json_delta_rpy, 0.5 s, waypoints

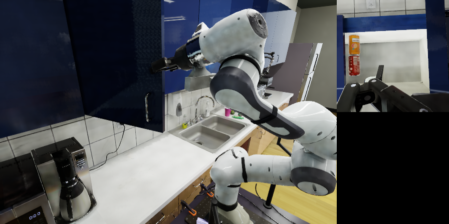R 207 245 800, 93 -4 -38, 5 100 1, 88. Camera -258 683 888, 65 -67 -37, -72 -70 0

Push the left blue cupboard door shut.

{"arm": {"position": {"x": 25.9, "y": -80.7, "z": 7.4}, "rotation": {"roll": -0.3, "pitch": -2.1, "yaw": 0.2}}}
